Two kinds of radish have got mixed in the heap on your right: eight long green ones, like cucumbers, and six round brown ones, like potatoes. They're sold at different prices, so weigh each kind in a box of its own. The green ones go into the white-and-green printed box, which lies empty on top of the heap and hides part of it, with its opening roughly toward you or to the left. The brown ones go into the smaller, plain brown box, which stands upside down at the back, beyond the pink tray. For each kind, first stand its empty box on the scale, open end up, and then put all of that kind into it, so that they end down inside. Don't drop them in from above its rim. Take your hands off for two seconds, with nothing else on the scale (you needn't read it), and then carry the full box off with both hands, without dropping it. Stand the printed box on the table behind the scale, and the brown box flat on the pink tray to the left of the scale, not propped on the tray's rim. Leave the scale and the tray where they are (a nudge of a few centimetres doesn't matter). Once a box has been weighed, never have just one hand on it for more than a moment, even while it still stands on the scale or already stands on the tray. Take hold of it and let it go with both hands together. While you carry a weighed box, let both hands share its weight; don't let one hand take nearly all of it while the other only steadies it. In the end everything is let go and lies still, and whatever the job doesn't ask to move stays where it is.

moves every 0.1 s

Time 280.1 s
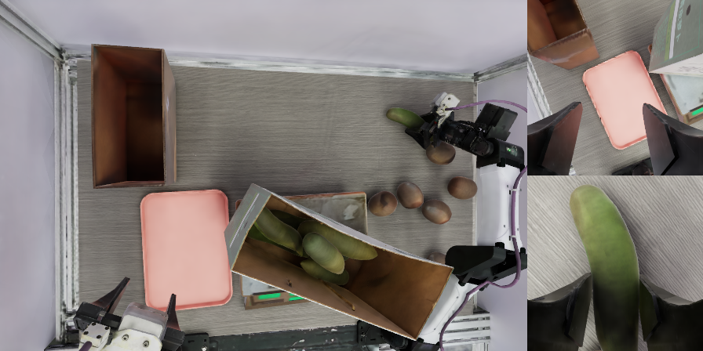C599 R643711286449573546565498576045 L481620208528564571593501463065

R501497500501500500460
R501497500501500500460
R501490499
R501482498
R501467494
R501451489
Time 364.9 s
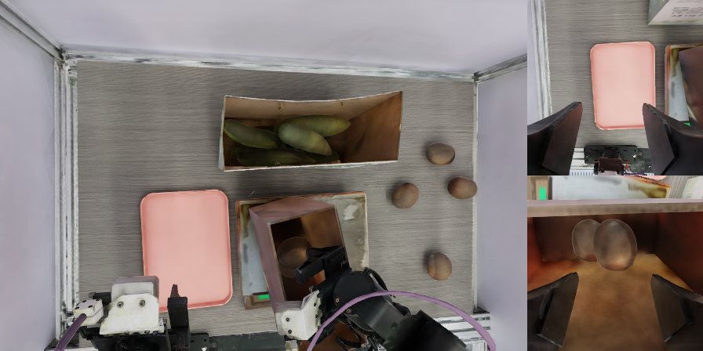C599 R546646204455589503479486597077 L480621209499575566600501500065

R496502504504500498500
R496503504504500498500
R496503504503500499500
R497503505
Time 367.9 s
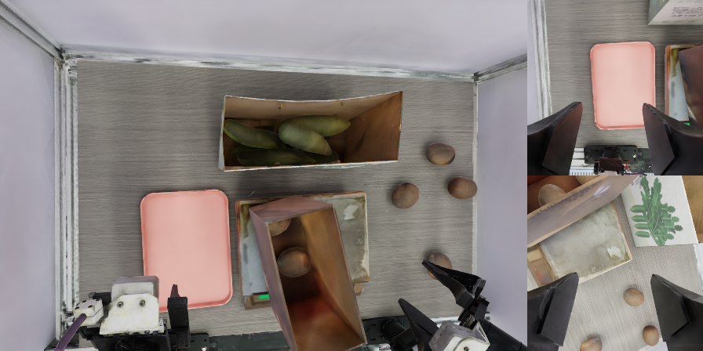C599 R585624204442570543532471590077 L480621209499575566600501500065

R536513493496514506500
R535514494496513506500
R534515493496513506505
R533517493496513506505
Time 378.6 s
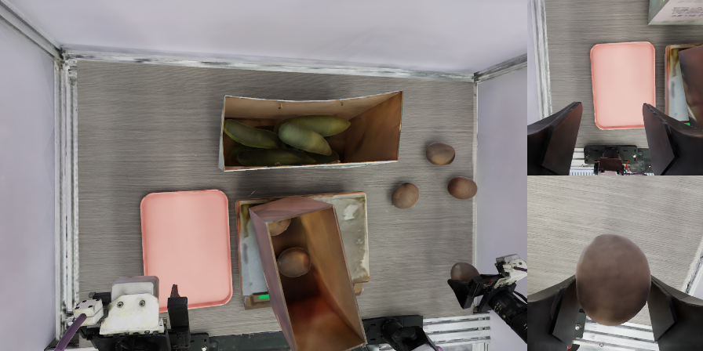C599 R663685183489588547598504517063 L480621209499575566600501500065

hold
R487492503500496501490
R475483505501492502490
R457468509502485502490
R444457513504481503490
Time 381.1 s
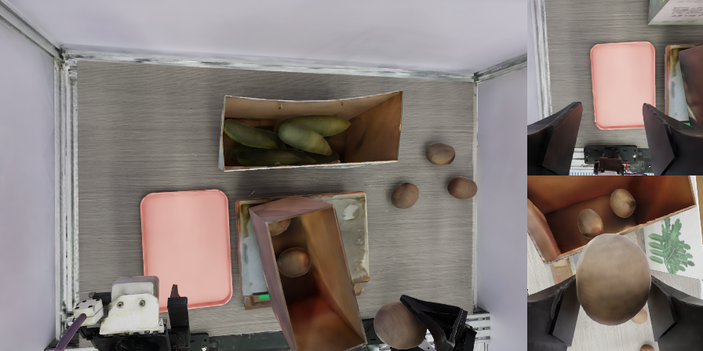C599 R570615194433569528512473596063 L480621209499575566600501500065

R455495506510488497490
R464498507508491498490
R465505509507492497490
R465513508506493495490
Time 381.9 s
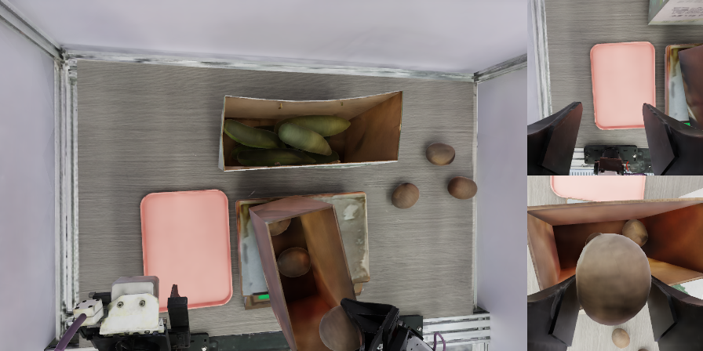C599 R551622191435575514488472595063 L480621209499575566600501500065

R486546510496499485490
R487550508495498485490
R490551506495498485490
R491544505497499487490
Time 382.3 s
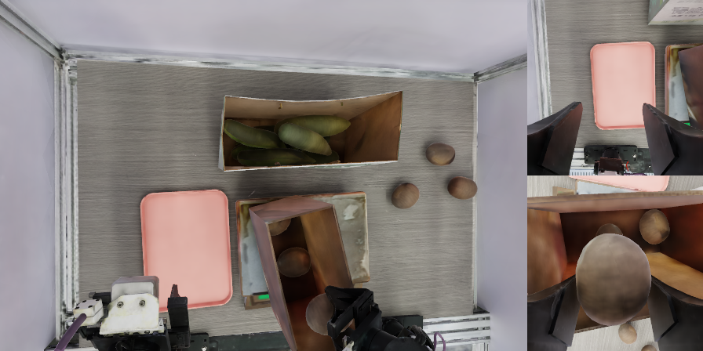C599 R550635191446584505482482597063 L480621209499575566600501500065

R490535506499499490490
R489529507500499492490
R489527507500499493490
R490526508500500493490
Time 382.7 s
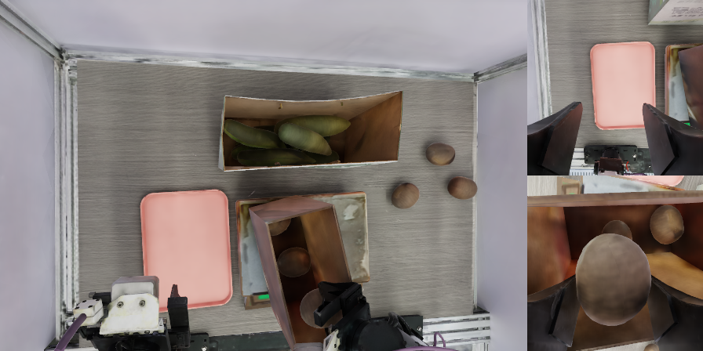C599 R549640191451587502480487597063 L480621209499575566600501500065

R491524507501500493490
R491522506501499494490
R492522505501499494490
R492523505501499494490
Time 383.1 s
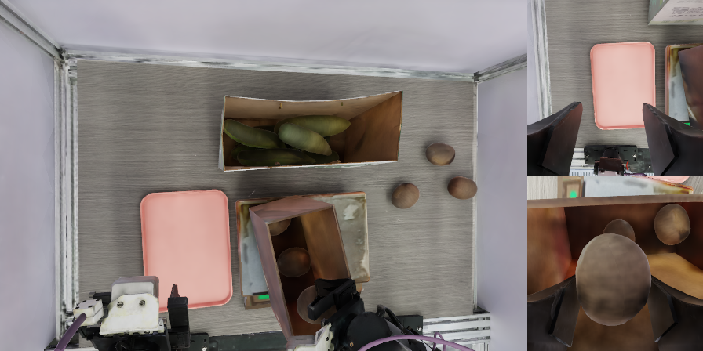C599 R548643191453588500480489597063 L480621209499575566600501500065

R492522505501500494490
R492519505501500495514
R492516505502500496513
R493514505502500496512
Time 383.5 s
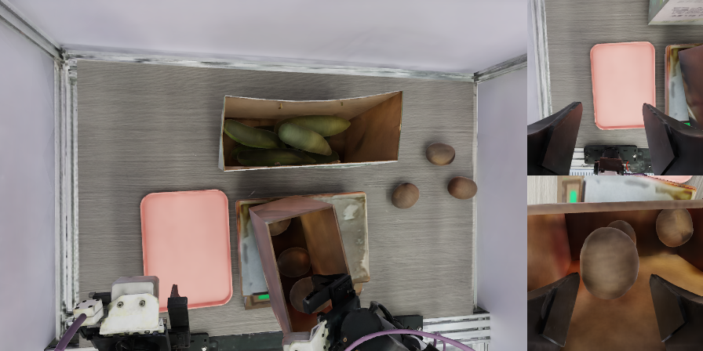C599 R548645192454589500479489597075 L480621209499575566600501500065

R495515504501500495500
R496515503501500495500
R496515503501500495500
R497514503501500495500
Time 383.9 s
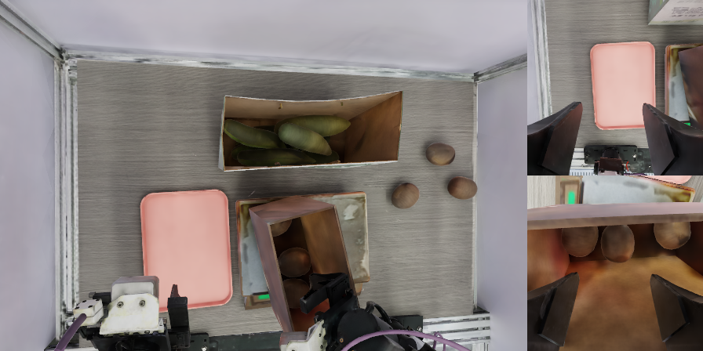C599 R547646192455589500479489597076 L480621209499575566600501500065

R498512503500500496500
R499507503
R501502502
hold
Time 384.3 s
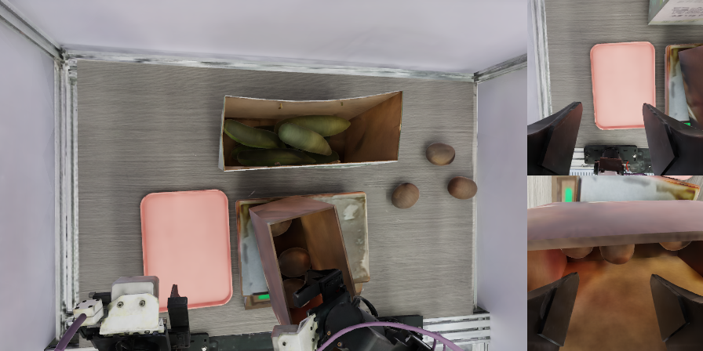C599 R546649193458591500478489597076 L480621209499575566600501500065

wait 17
R501485499503501504500
R502471500505502508500
R504447500509503515500
R505425501513504521500
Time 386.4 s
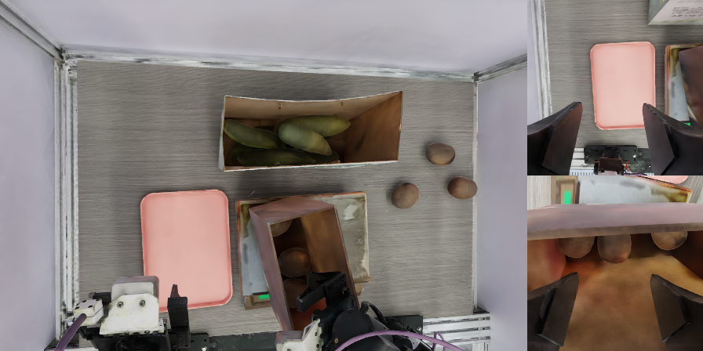C599 R546643193453588503479485597075 L480621209499575566600501500065

R508413500515504526500
R512412500515504527500
R523435506511505521500
R530456513507506516500
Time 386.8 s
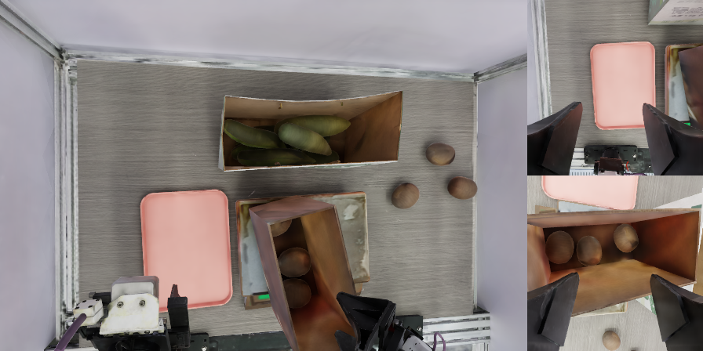C599 R550619193432572517488466593075 L480621209499575566600501500065

R534474518504505511500
R534485524502505507500
R530492528502503505500
R529499530501503503500
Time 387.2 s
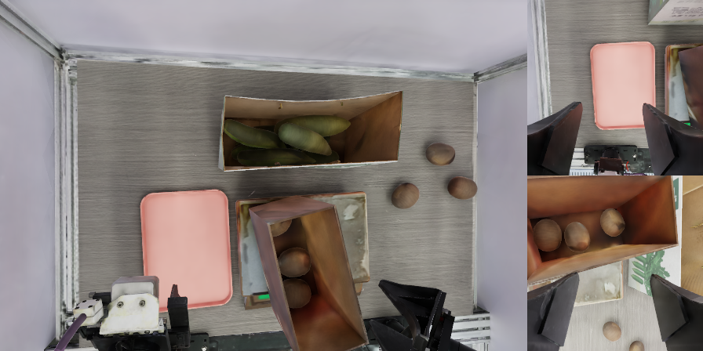C599 R563614200430567524498464593075 L480621209499575566600501500065

R530505529500503500500
R530510528499502499500
R529514528498502497500
R518513521498500498500
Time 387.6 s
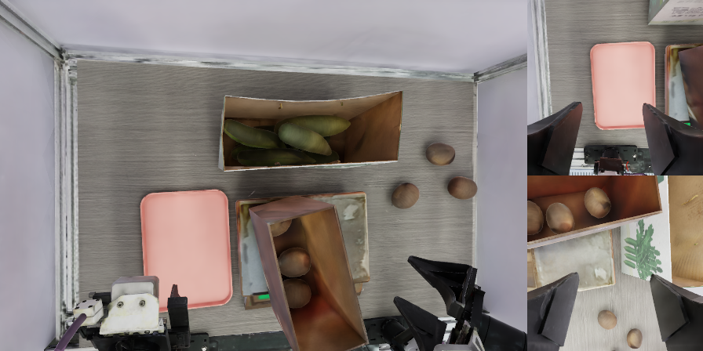C599 R575615209432567528503464593075 L480621209499575566600501500065

R518518522497501497500
R520519524497501497500
R527522529496503497500
R521517524497502498500
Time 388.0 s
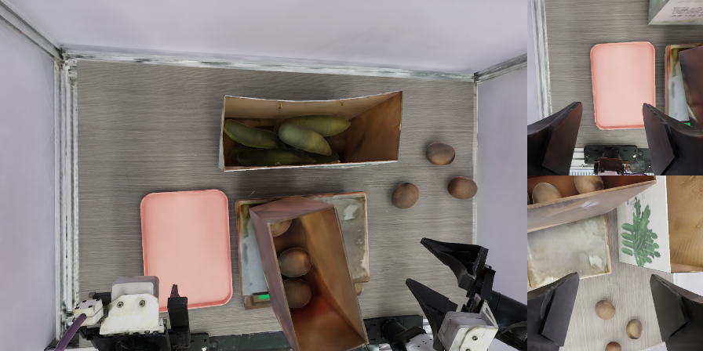C599 R583619215434569530506466594075 L480621209499575566600501500065

R520522524496501498500
R520525524495501497500
R526528528495502497500
R521522524497502498500
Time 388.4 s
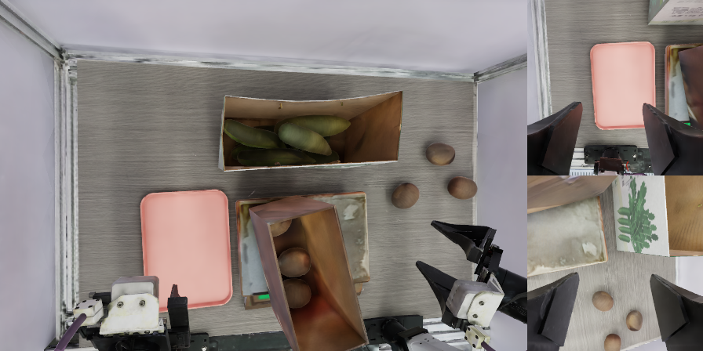C599 R590624221437572530509468594075 L480621209499575566600501500065

R521524523496502498505
R521525524496501498505
R527526530497502498500
R522523526497502498500
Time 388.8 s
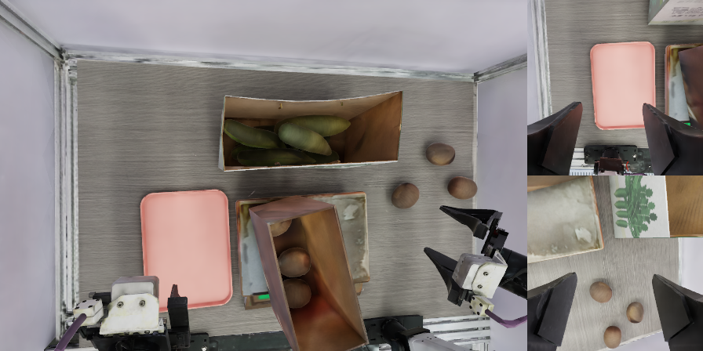C599 R598629226440574530511470595080 L480621209499575566600501500065

R522526524496502498500
R522526523496501498500
R529529526496502498500
R524525523496502499500
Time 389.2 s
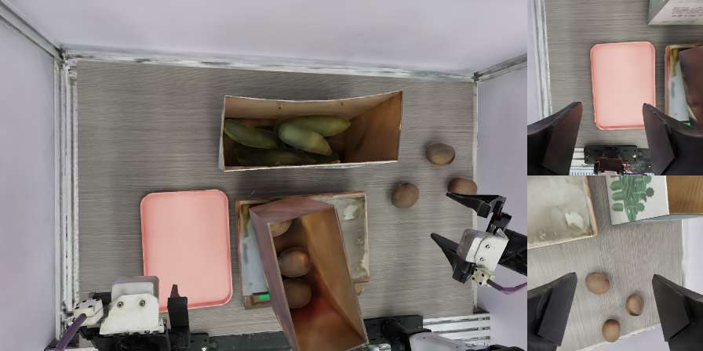C599 R606635231443577530513473595080 L480621209499575566600501500065

R524528523496502499505
R523528521496501499505
R529531524496502499500
R534534528496503498500
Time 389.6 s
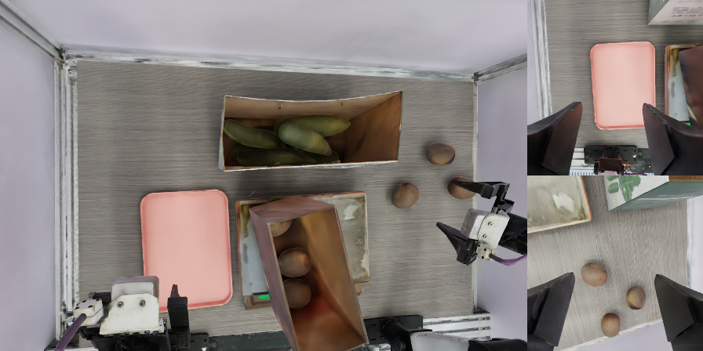C599 R614641236446579529515476596084 L480621209499575566600501500065

R535537528496504498500
R534536527497503498500
R534536525498503498500
R536536525498503498500
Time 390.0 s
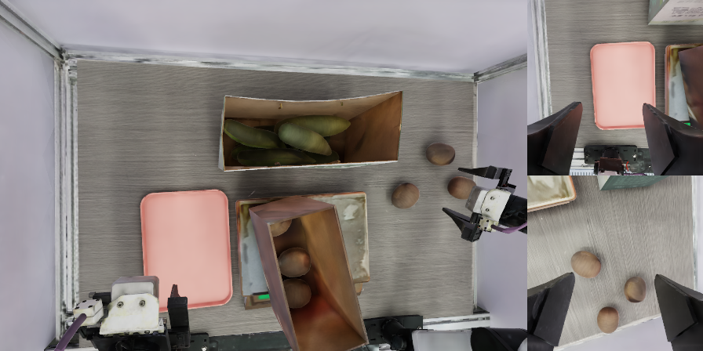C599 R624649242448580529519478596084 L480621209499575566600501500065

R537538525497504498500
R537539524497504497500
R537540523497504497500
R538538522498504497500
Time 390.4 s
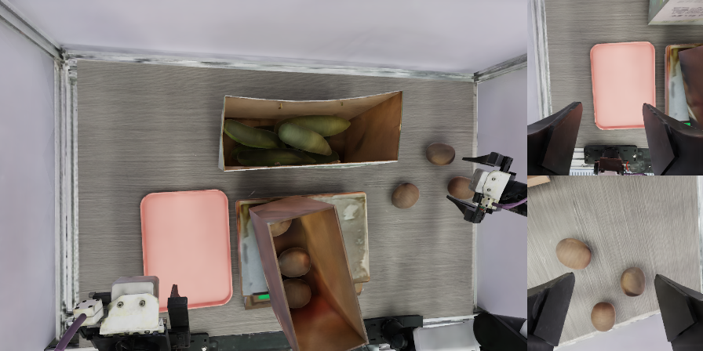C599 R634658248450581529523480595084 L480621209499575566600501500065

R539539521498504496500
R540542520497504496500
R540543519497504496500
R540542518497504496500
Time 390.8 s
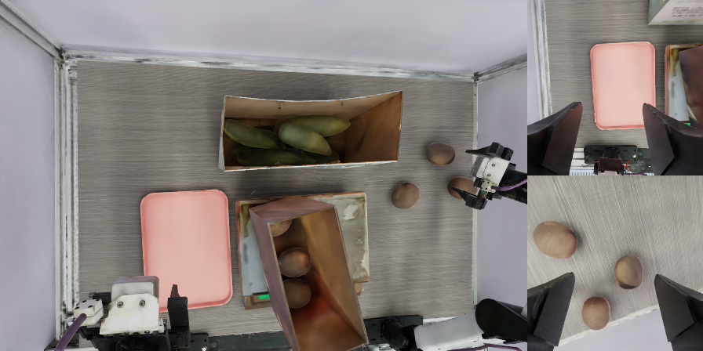C599 R645668253453583530527481595084 L480621209499575566600501500065

R540541518498504496500
R538537517499504496500
R530527514500503496500
R526521513501503496500
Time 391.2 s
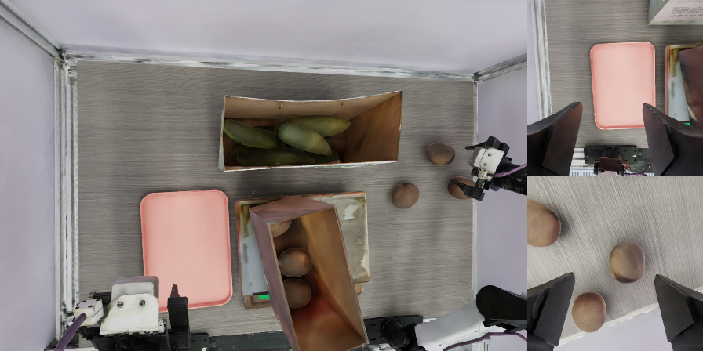C599 R654679256455584529530484594084 L480621209499575566600501500065

R523518512501503496500
R522518511501503496500
R522519510500503497500
R521518508499503497500
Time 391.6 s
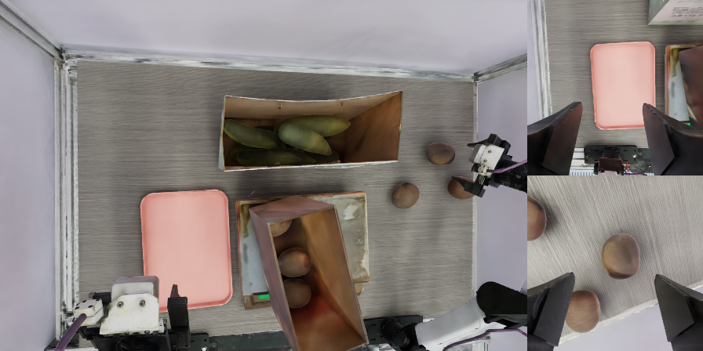C599 R658682258456585531532482593084 L480621209499575566600501500065

R518517507499502497500
R516514506499502497500
R515513506
R515512506
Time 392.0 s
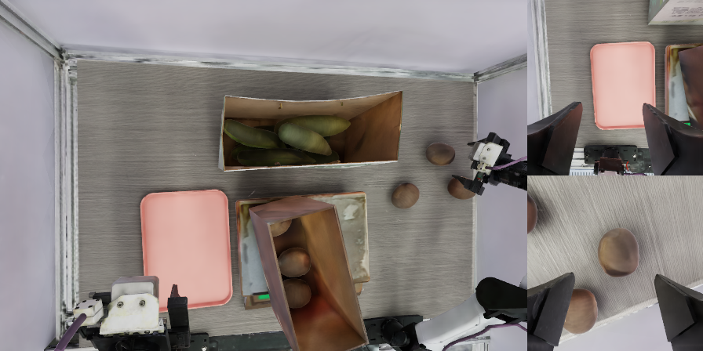C599 R660685259457585531532483593084 L480621209499575566600501500065

R514512504499502498500
R513513502498502499500
R511510502
R509509502
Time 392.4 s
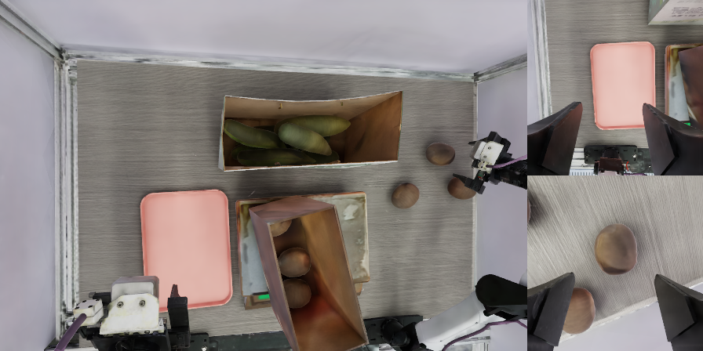C599 R662686260458585531533483593084 L480621209499575566600501500065

R507508501
R506508500
R506508500
R506508500
R506507499
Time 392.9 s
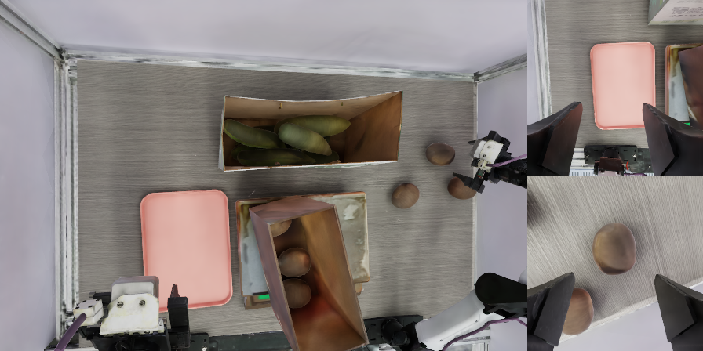C599 R663687260458585531533483593084 L480621209499575566600501500065

R504505499
R503502499
hold
hold
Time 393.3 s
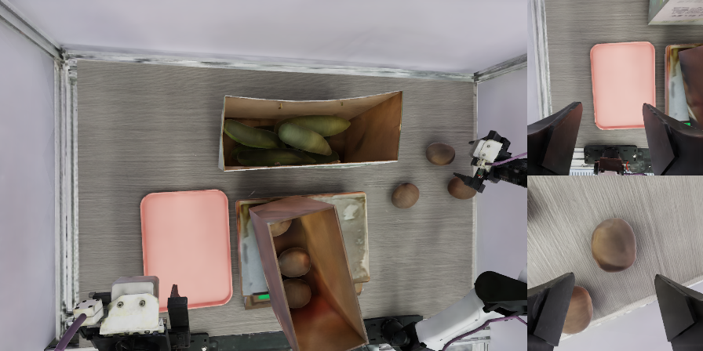C599 R664688260459586531534483593084 L480621209499575566600501500065

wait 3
R498511503
R497522505
R496532506
R495537507
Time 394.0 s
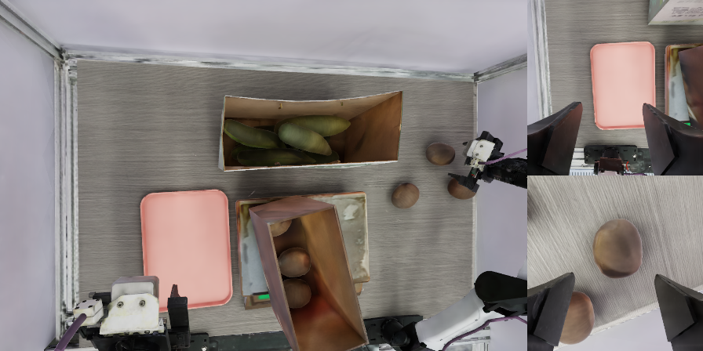C599 R664694260458586529534485593084 L480621209499575566600501500065

R497530509
R498527510
R497524509
R496524508
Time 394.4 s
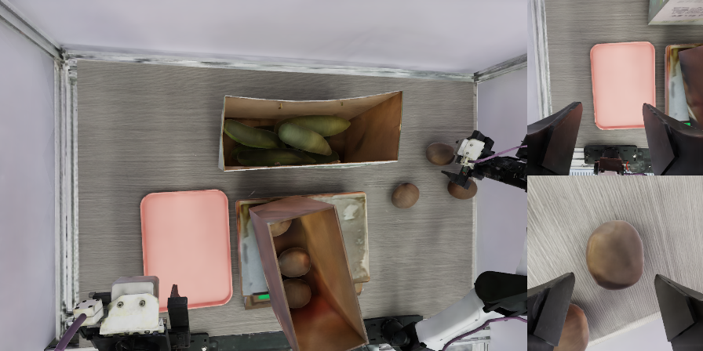C599 R665701262459586531534483593084 L480621209499575566600501500065

R495523506
R494523504
R493520502
R492517501
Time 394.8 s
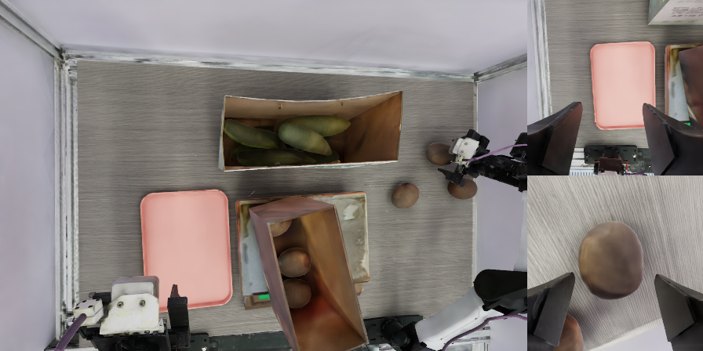C599 R665705263460586532534482592084 L480621209499575566600501500065

R492513501
R492511500
R491510499
R491510499
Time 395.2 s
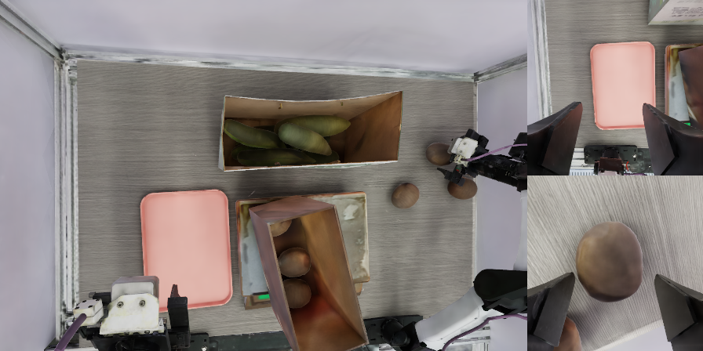C599 R665705264460586532534481592084 L480621209499575566600501500065

R491510499
R491510498498500501491
R491508498498500501491
R494505499498501501493
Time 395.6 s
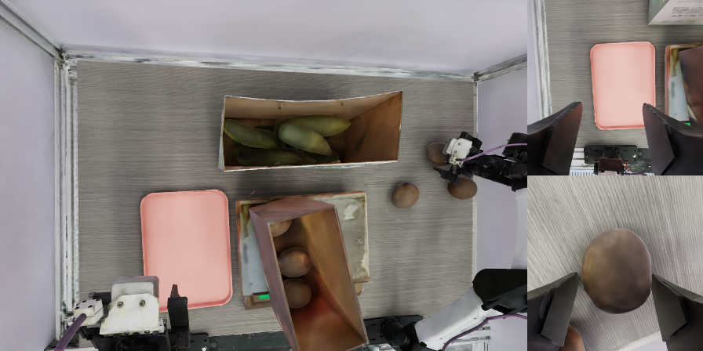C599 R663708263459586530533484593076 L480621209499575566600501500065

R498499501
R501497502
R502497501
R502497501501500500460
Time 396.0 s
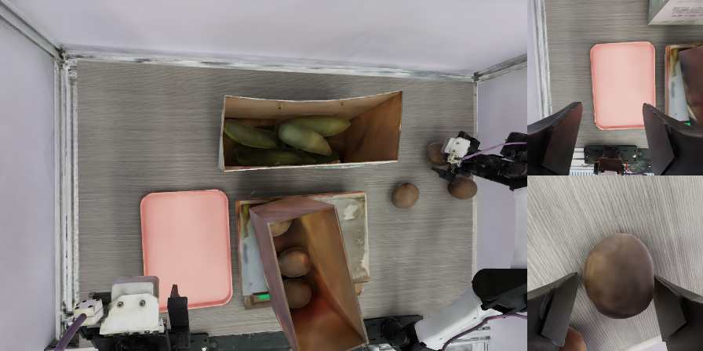C599 R663708263459586530534484593071 L480621209499575566600501500065

R502497501501500499460
R501498500501500500460
R501498499500500500460
R500498498500500500460
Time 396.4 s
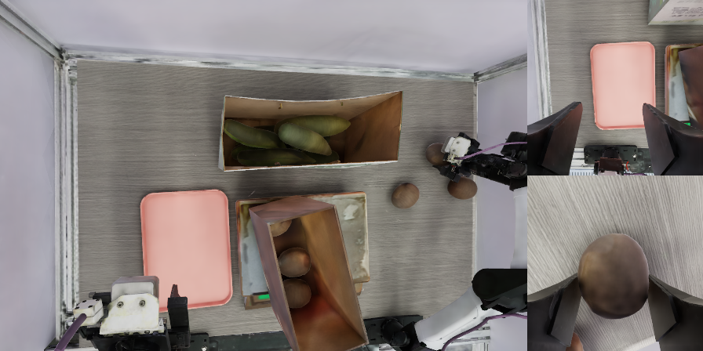C599 R663708264459586531534483592065 L480621209499575566600501500065

R500498499
R501491498
R501483497
R501467496
R502450496
R503438499503500499490
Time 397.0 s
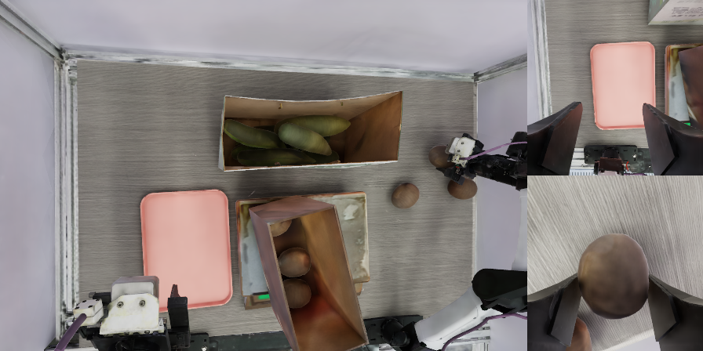C599 R663702262459587529534485593065 L480621209499575566600501500065

R503434498504499499490
R500447494502500500490
R498464490501500501490
R497485490
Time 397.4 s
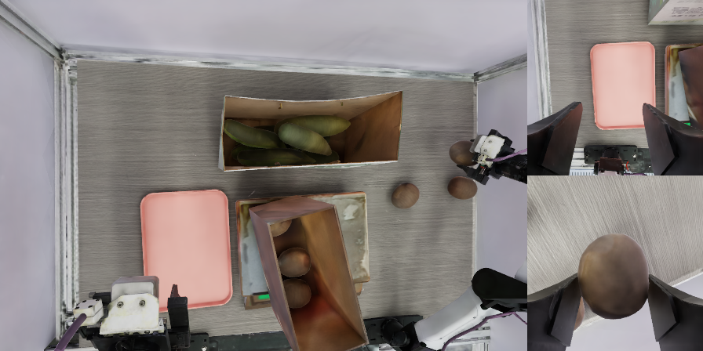C599 R663686263461586533534480592065 L480621209499575566600501500065

R498495493
R500494497
R501493500
R501493501
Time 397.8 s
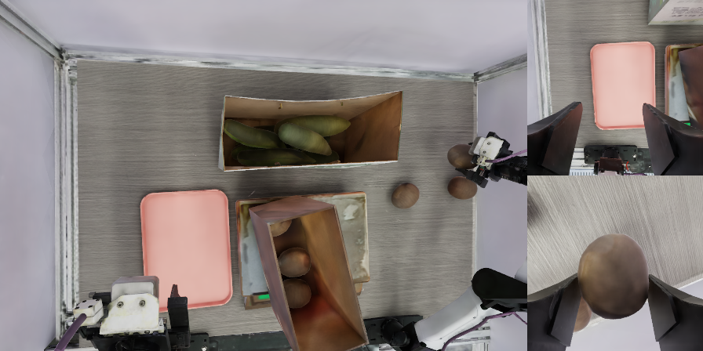C599 R663686261460586531534483592065 L480621209499575566600501500065

R501493502
R502493502
R501493502
R501493502
R500494502
R500494502
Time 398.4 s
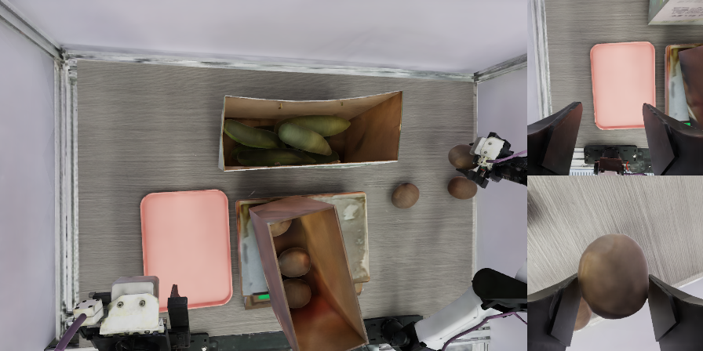C599 R663686261460586531535483592065 L480621209499575566600501500065

R499494502
R499494502
R499494502
R500495502
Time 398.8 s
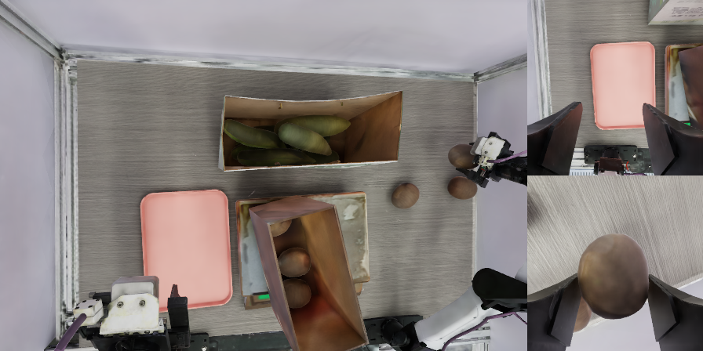C599 R663686261459586531535483592065 L480621209499575566600501500065

R500495501
R500495501
R500495500
R500496500
R500497500
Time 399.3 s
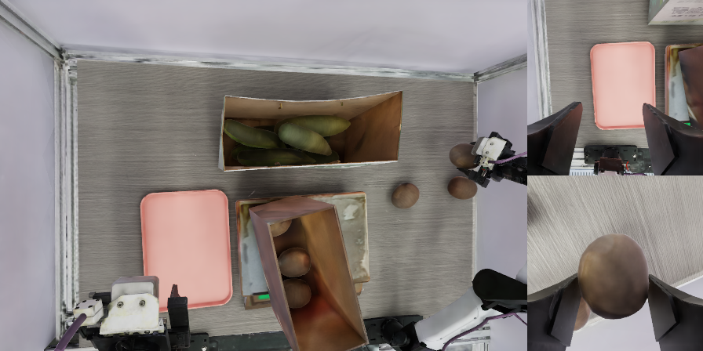C599 R663685262460586532534482592065 L480621209499575566600501500065

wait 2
R500502500
R500502500
R500502500
R489493497499499501490
R478483493
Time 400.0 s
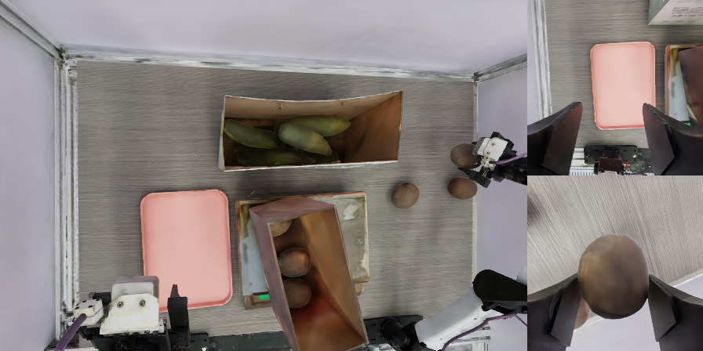C599 R663684262460585533534481592065 L480621209499575566600501500065

R461467488498497502490
R446454482498496502490
R433447478498495503490
R429446477499495503490
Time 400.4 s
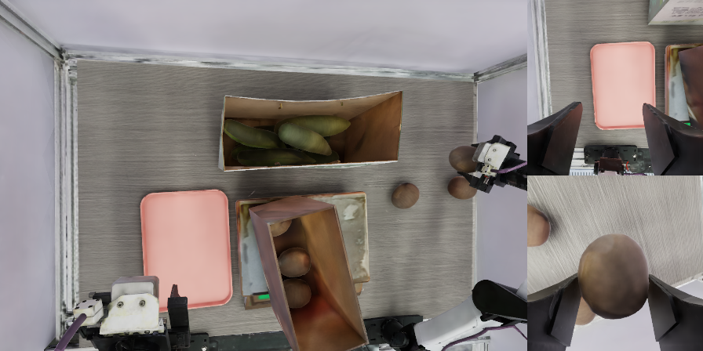C599 R650670258458585533529478593065 L480621209499575566600501500065

R433449474499496503490
R437455473499498503490
R439461472498498503490
R439464472498498503490
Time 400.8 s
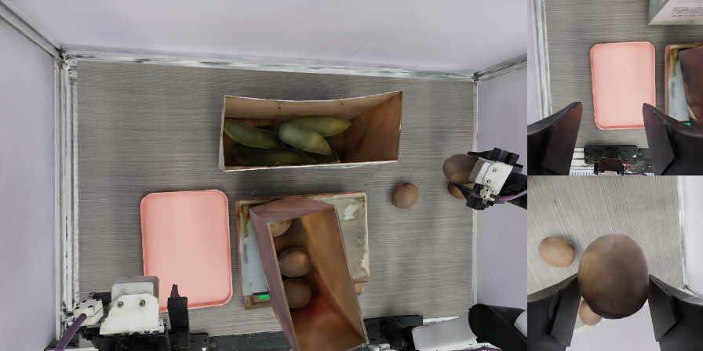C599 R631652252455582535523473593065 L480621209499575566600501500065

R439467470498498503490
R440468469498498503490
R441465469501498503490
R443464468502498503490
